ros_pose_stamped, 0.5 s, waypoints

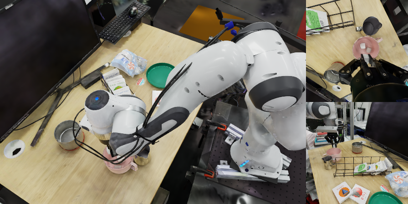R 523 237 136, 1 -2 -100, -68 73 -2, 23. Camera 234 560 1030, 21 -54 -82, -93 -36 1
pose: {position: {x: 0.5234, y: 0.2372, z: 0.1360}, orientation: {x: 0.364, y: -0.931, z: 0.011, w: 0.001}}
gripper: {position: 0.0225}

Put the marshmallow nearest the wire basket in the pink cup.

pose: {position: {x: 0.5285, y: 0.2493, z: 0.0720}, orientation: {x: 0.361, y: -0.932, z: 0.004, w: -0.009}}
gripper: {position: 0.0220}
